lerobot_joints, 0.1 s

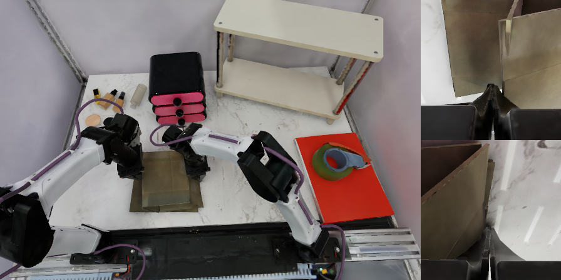R joints 53 128 97 -57 8 44, 242 22 14, 12 -4 -99, 16 -99 6, 0. L joints -18 80 54 -53 5 -26, 214 205 90, 15 -14 -98, 12 -98 16, 0. Camera -101 -35 858, 51 2 -86, 0 -100 -2
{"right_j1.pos": 52.7, "right_j2.pos": 128.0, "right_j3.pos": 96.8, "right_j4.pos": -57.1, "right_j5.pos": 7.7, "right_j6.pos": 43.8, "right_grip.pos": 0, "left_j1.pos": -18.2, "left_j2.pos": 79.8, "left_j3.pos": 53.9, "left_j4.pos": -53.4, "left_j5.pos": 4.9, "left_j6.pos": -26.3, "left_grip.pos": 0}

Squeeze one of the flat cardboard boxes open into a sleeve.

{"right_j1.pos": 53.4, "right_j2.pos": 128.4, "right_j3.pos": 96.3, "right_j4.pos": -55.7, "right_j5.pos": 7.8, "right_j6.pos": 45.0, "right_grip.pos": 0, "left_j1.pos": -19.5, "left_j2.pos": 80.4, "left_j3.pos": 55.6, "left_j4.pos": -55.2, "left_j5.pos": 2.3, "left_j6.pos": -28.2, "left_grip.pos": 0}
